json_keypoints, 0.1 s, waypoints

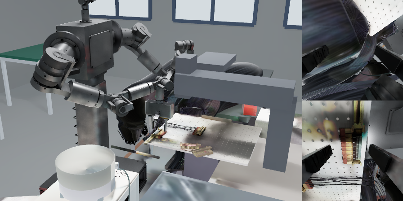R 355 66 51, 0 0 -100, -99 10 0, 74. L 419 537 183, 0 0 -100, -69 -72 0, 96. Camera 933 -1679 899, -32 88 -34, 94 34 0
{"right": {"points": [355.2, 66.5, 170.7, 401.3, 61.5, 50.5, 307.9, 70.9, 51.0]}, "left": {"points": [419.4, 536.1, 303.0, 379.2, 494.8, 182.9, 459.2, 578.7, 183.2]}}

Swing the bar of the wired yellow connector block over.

{"right": {"points": [361.4, 66.1, 171.4, 407.6, 61.5, 51.3, 314.5, 70.8, 51.5]}}
